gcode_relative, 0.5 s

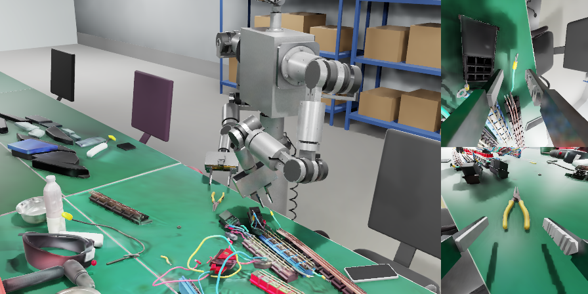R 215 -43 48, 40 77 -50, 89 -46 0, 73. L 149 276 95, -42 1 -91, -91 2 42, 29. Camera 859 1738 899, -32 -88 -34, -94 34 0

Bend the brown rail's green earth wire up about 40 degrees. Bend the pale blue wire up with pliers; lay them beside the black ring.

T1 G91 G1 X5.2 Y10.5 Z-16.2 A0.0 B0.0 C0.0 S71.5
T2 G91 G1 X-14.4 Y0.9 Z-27.5 A0.0 B0.0 C0.0 S28.2
